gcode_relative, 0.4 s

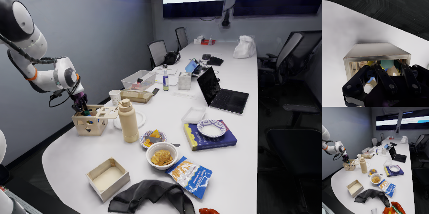R 569 391 123, 10 4 -99, 93 36 10, 41. Camera 27 -415 645, 76 38 -53, 42 -91 -5

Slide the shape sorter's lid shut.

G91 G1 X-3.2 Y-28.2 Z58.8 A-1.0 B1.8 C0.2 S37.4
